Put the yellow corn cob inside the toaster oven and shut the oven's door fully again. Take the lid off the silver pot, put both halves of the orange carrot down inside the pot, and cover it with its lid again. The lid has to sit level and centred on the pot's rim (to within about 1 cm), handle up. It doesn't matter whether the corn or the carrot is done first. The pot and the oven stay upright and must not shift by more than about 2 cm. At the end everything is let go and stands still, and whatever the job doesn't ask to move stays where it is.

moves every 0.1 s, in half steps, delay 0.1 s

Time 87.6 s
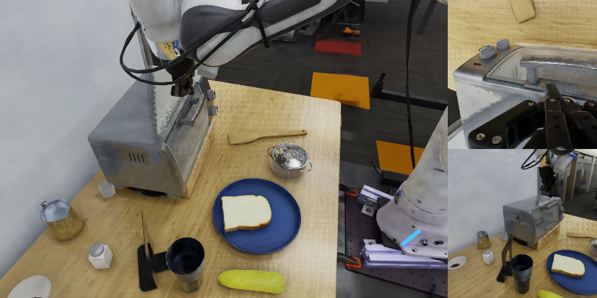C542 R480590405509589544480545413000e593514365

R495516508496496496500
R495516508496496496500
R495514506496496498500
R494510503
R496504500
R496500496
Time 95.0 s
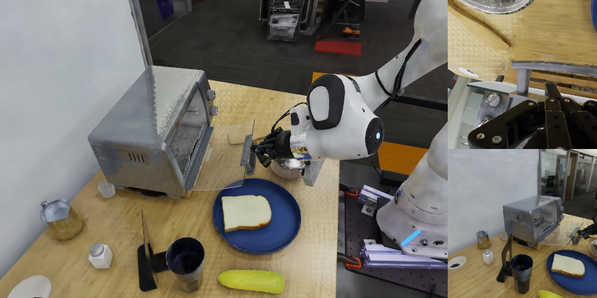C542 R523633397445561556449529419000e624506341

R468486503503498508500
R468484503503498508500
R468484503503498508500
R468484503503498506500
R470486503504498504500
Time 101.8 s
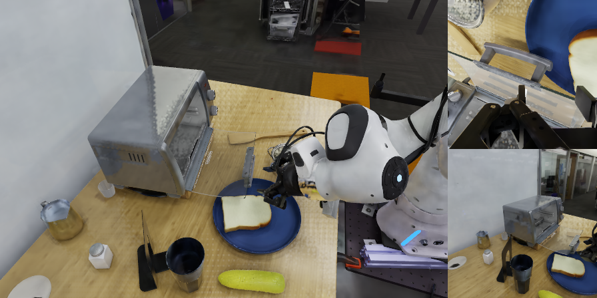C542 R527637369454569556470548417059e631507335

R507476420504492482500
R505476418502494482500
R507482446503496486500
R507486444499498490500
R507490438493500489500
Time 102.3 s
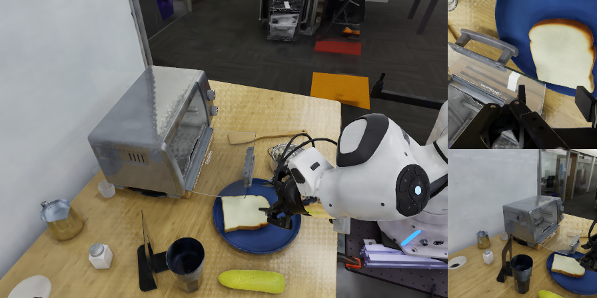C542 R526633352457574552481548415059e638508335

R507492424489500489500
R509494443493500491500
R509500439491500493500
R512506433486500495500
R509508418482500496500
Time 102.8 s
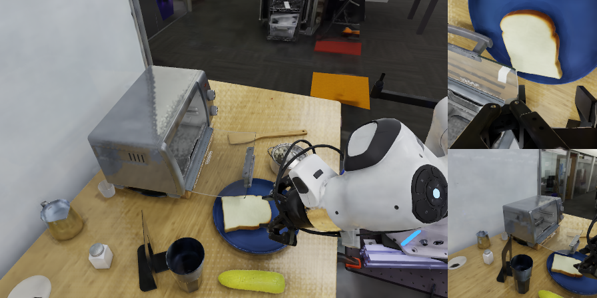C542 R524631339456578544484542410059e639507337

R510508435484500497500
R510514431482500498500
R511522423480500500500
R512526411478500502500
R514524429484502501500
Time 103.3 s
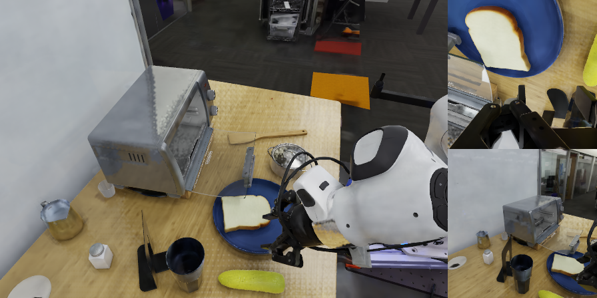C542 R523631326454582534487531406059e638507338

R516532433490504499500
R515538441496506500500
R515542445
R510540457500506498500
R508532475502506496500e447498507
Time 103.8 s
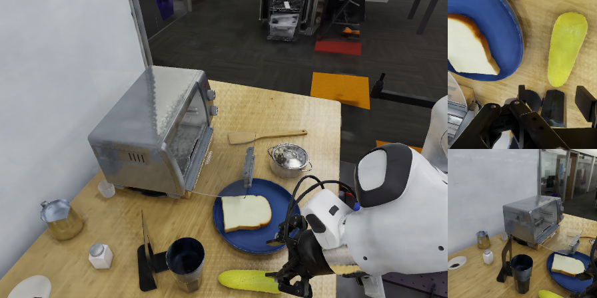C542 R524635313452583528488525404059e633507338

R505532486502506496500
R507532495504506498500
R508532497504506498500
R510530501504508498500
R510528501504508498500
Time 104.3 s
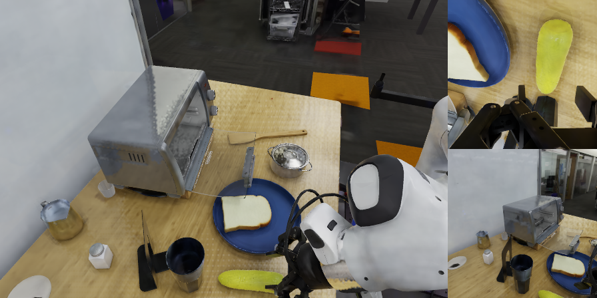C542 R524640310453584527488524404059e625506339

R508526501504506498500
R508524501504506500500
R508520501504506500500
R508514503504506500500
R508508505506506501500
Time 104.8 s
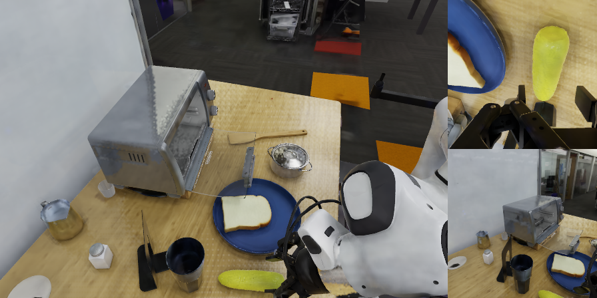C542 R524643309454584527488524404059e620507340

R508506505506506501500
R510504505506504501500
R510504505506504501500
R510504505
R506504505
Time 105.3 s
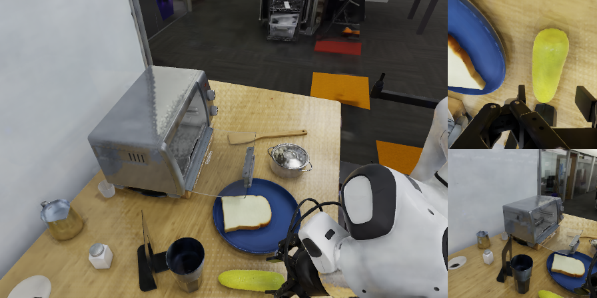C542 R525644309454584529487525404059e619507340

R504502504
hold
hold
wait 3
R500520504498498500500
R499540506496494500500
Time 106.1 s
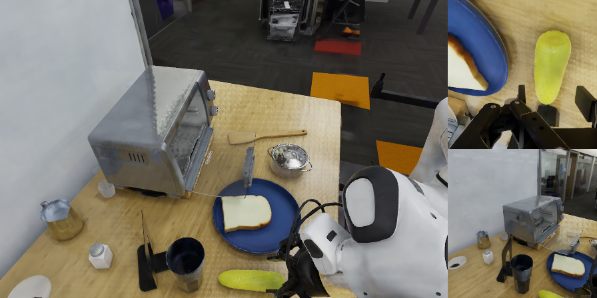C542 R525644310454584530486526405059e618507341

R501556508496494500500
R503562506494496497500
R504556502494496495500
R500544498
R496534496
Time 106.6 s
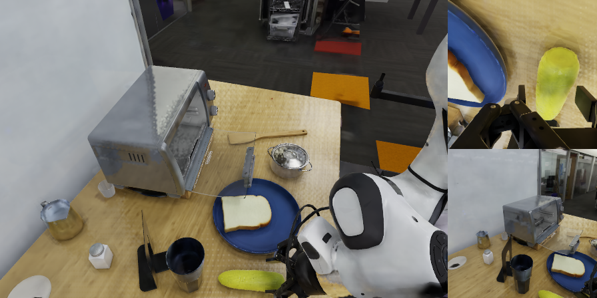C542 R526652312453584528489525404059e609508345

R494528495
R496524498
R496524500
R496524502
R496524504
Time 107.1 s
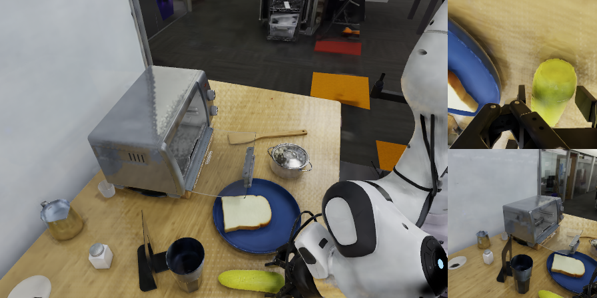C542 R526657312453584527490525404059e602510348

R498518502
R498514502
R498508500
R498504502
R498504502
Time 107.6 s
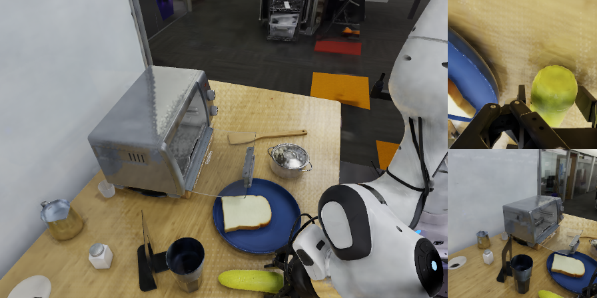C542 R526659312453584526489524404059e598511349

R498502502
hold
hold
hold
hold
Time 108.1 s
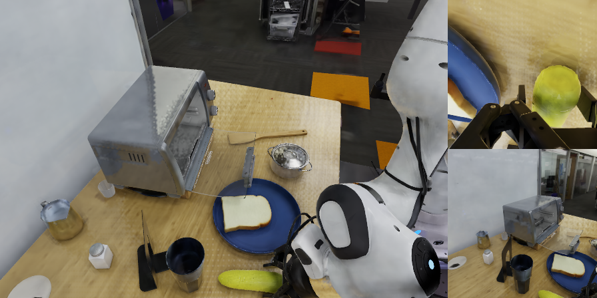C542 R525659312453584527489524404059e598511349

hold
hold
hold
hold
R500500502500500500460
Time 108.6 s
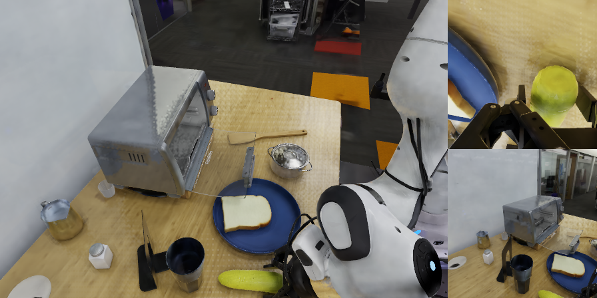C542 R525659312453584526490524404059e598511349

R500500500500500500460
R500500500500500500460
R500500500500500500460
R500500500500500500462
R500500500500500500463
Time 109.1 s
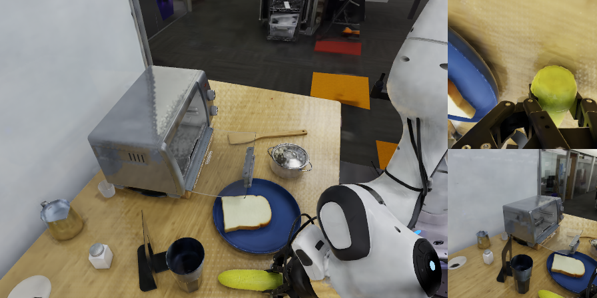C542 R525659312453584526490524404037e598511349

R500500500500500500463
R500500500500500500463
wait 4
R500484500
R500466500
R502452518500500504490
R505440539501500508490
R508438571503500512490
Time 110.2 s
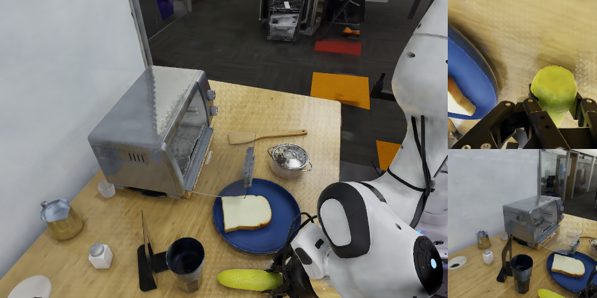C542 R524657311453584525489523403037e601510348

R512438593505500514490
R515440608505500514490
R513452583505498512490
R513456583503500512490
R511458585503502512490
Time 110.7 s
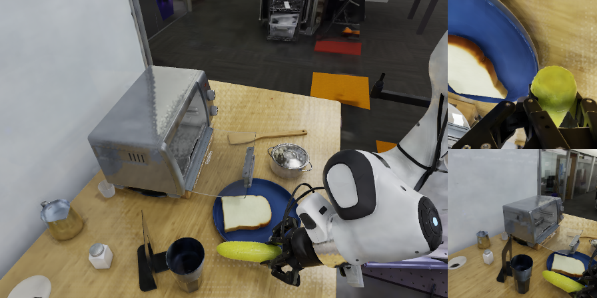C542 R524648324447581526487523404037e617507343

R510456595501502512490
R509464579501502510490
R509464581501504508490
R507464583501504508490
R504462591501504508490
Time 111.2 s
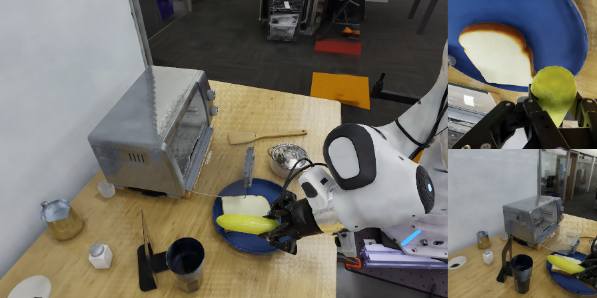C542 R524642338442577528485523404037e626506340

R505470575501504506490
R505472575502504504490
R503472579500504502490
R500468588500506502490
R502474572
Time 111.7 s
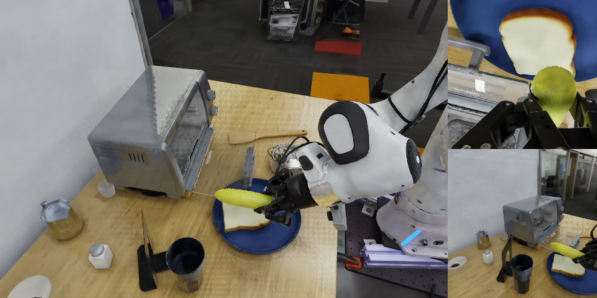C542 R522638353440574530481524405037e629506340

R496472570500504500490
R490470571500504500490
R487468583500504500490
R488474567
R486476569500504496490
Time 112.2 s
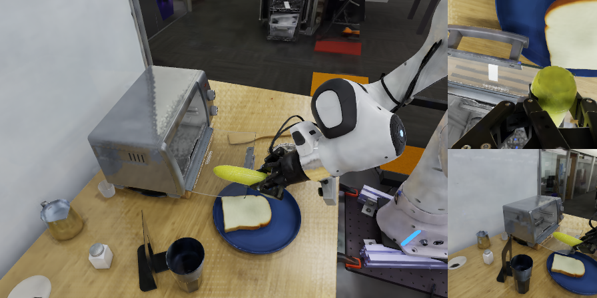C542 R521633368440573533477525406037e629506342

R482480571
R477480580501502494490
R480486565499500494490
R476490566499498494490
R472492562499496494490
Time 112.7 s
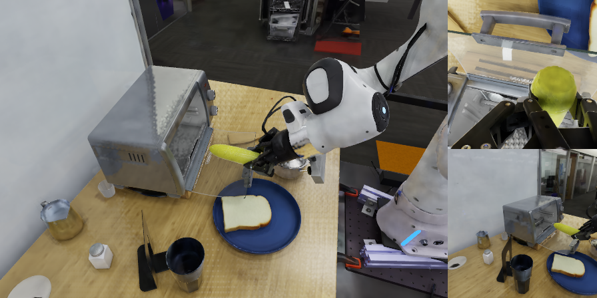C542 R517628382441572537473526407037e627505345

R470494562497496494490
R471494556497494494490
R476498542497494494490
R477500532497494494490
R478500524498494496490
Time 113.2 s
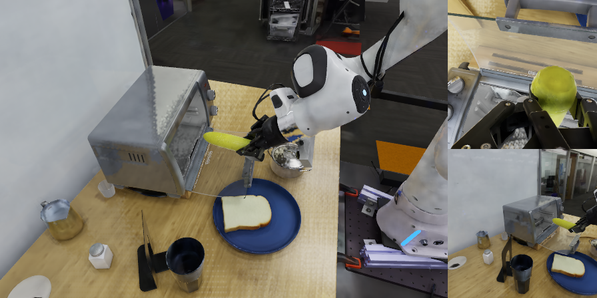C542 R513627392442573537473526407037e622505351

R480500520498494496490
R482500517498496496490
R484500517498496496490
R485498515498496496490
R485498515498496496490
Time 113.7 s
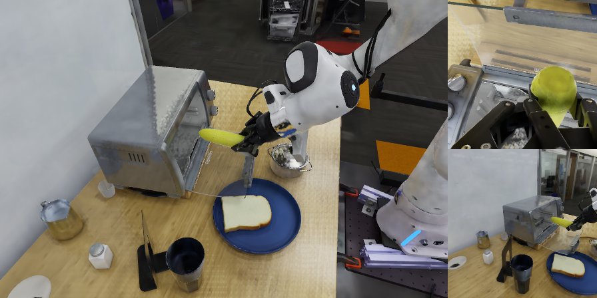C542 R509627396442573537474526407037e618505354

R487498511
R491500507
R496500504496498498490
hold
hold
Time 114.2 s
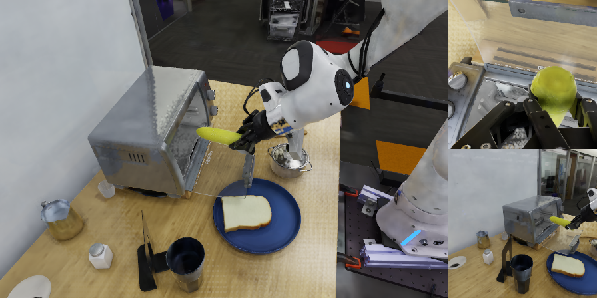C542 R508627398442573537474527407037e617506356

hold
hold
hold
hold
hold
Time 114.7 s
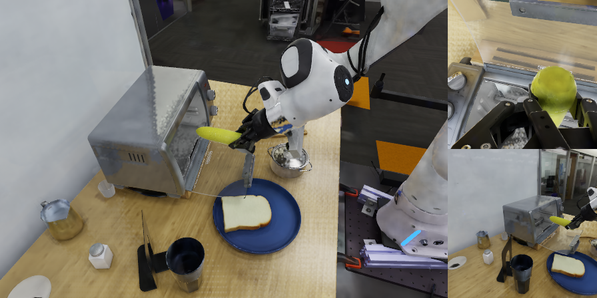C542 R508626398443574536475526407037e617506356

hold
hold
hold
hold
R476500502
R451502508500498502490
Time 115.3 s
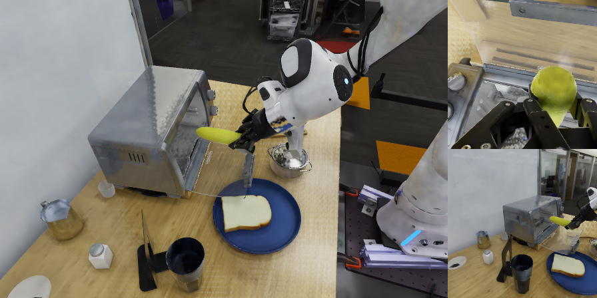C542 R507626398443574535475525407037e616506357

R425506513502498504490
R408512520501498506490
R404516522501500506490
R398520521503500506490
R394520521503500508490
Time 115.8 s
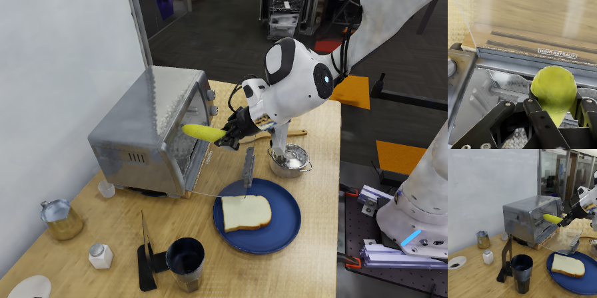C542 R496626400440573534475524406037e609508363

R396518519503500508490
R394518519505500510490
R396518517505500512490
R421516511505500510490
R425518507505500512490
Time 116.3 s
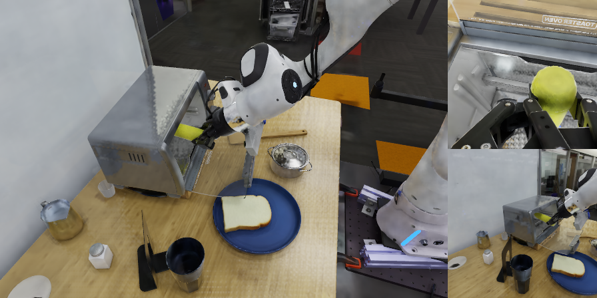C542 R479628404437569535474524406037e599513372

R431516506505500514490
R435512504505502516490
R444514503504502518490
R452516502504502518490
R460516500504502518490
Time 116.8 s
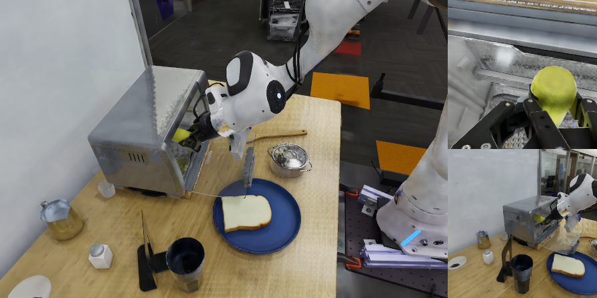C542 R470632406433565536473524407037e592517377

R468514499503500516490
R476512500503500514490
R482510500503500512490
R486512499503502512490
R486512497503502512490
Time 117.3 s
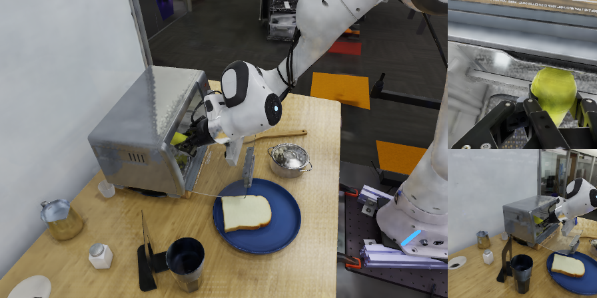C542 R466636407430561537472524407037e589520380

R486508495503500512490
R490502495501500510490
R492498495501500508490
R492494495501500508490
R492492495501500508490
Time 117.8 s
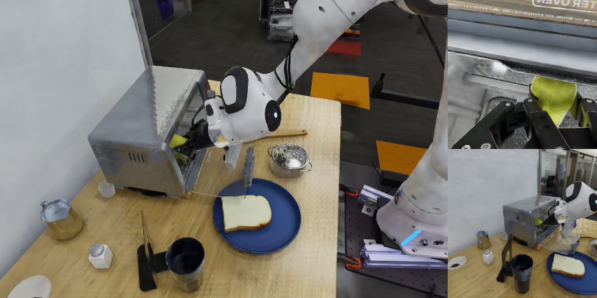C542 R466638407429559538471524407037e588521381

R493492493501500508490
R495494493501500506490
R498498496
hold
R504500500
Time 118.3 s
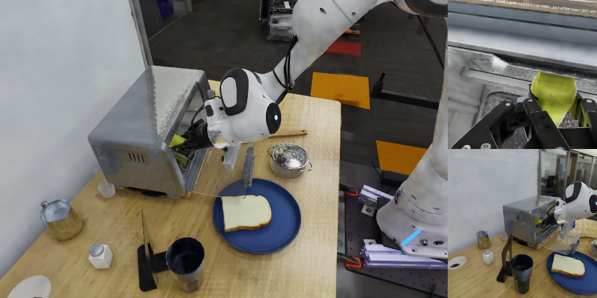C542 R464637407426556538470523407037e588521381

hold
hold
hold
hold
R502498500500500500523
R502498500500500500523
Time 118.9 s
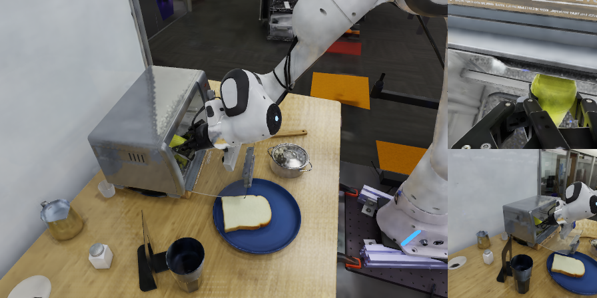C542 R464637407426556538470523407037e588521381

R502498500500500500523
R502498500500500500517
R502498500500500500508
hold
hold
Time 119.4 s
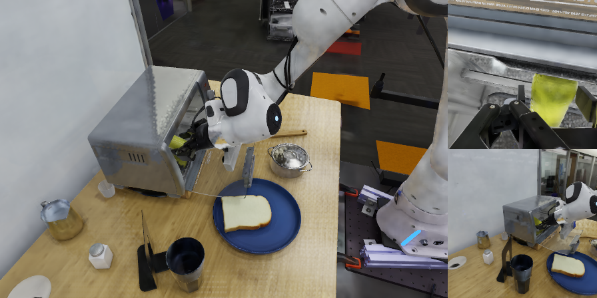C542 R465637407426556538470523407060e588521381

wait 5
R519486490
R536472481
R557456471500502498500
R571444464
R585438465501506494500
R595438472499512490500
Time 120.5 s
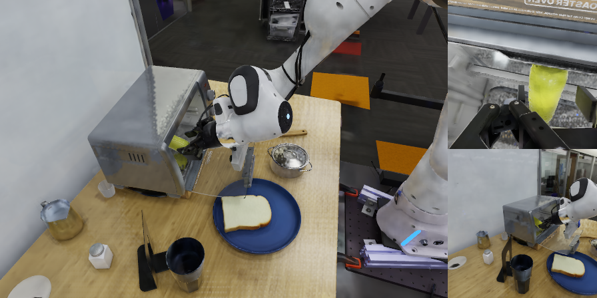C542 R471632403427556538470524408060e594516376

R598440477499514486500
R576454485501510488500
R577458491501510488460
R581462495501512486460
R591462496499512484460
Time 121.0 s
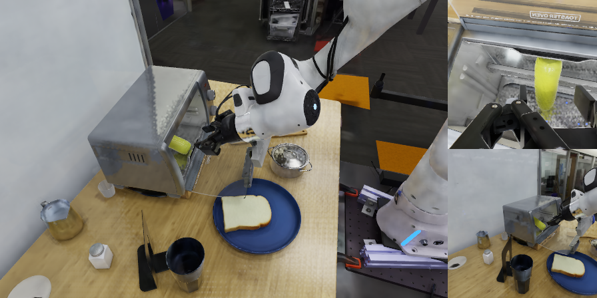C542 R485624399433560543464525410052e606509363

R573466496501508488460
R577466495501508490462
R583468491501508492471
R591468490499510490480
R573470492501508492489
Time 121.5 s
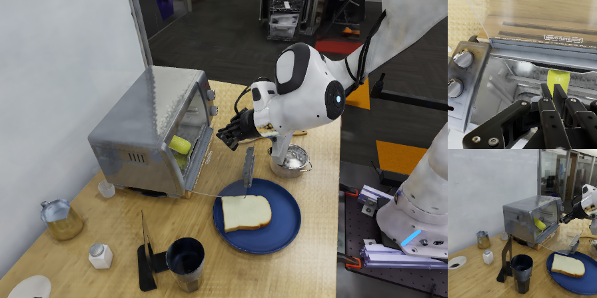C542 R500620398440564548460528413006e617506351

R575474491501506494500
R579480489502506498500
R590484486500506498500
R569484488
R568494486500504500500
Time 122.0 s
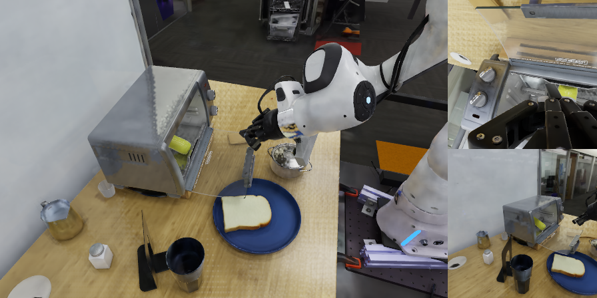C542 R516619397446565553455531416000e628506339

R568506484500502502500
R572518478500504504500
R560536475499502508500
R546550474499502510500
R530552479499500510500
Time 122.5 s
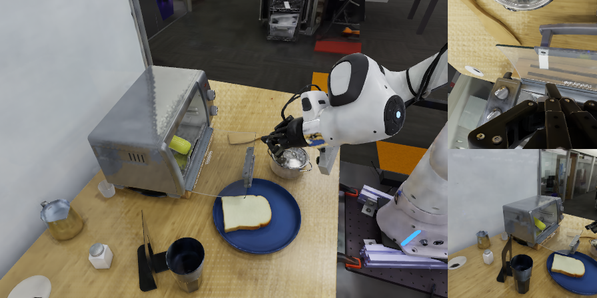C542 R531625396448564556452532418000e637508332

R506562480499500510500
R487568485499500510500
R475570486497498508500
R469570485495498506500
R469560487494498503500
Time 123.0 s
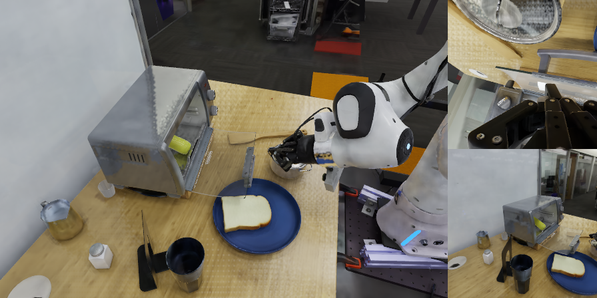C542 R536634395444559559449532420000e635507338

R467552487494498501500
R463542489494498499500
R461534488494498499500
R461530488
R461530487
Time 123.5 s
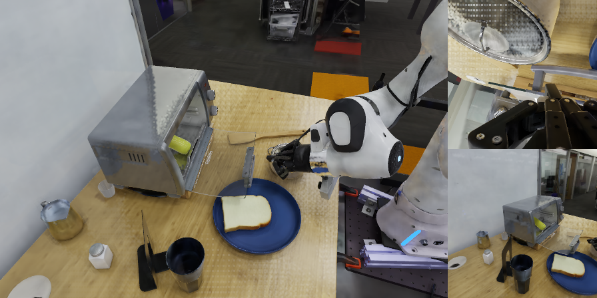C542 R535642395444559559448530420000e626505345

R463530487
R463530487
R467524487
R469518487
R471514487
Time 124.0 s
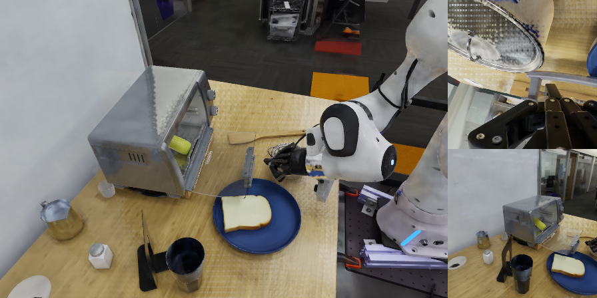C542 R534645395444559558448530420000e621505349

R471510487
R473508488
R477508490
R485506493
R494506497
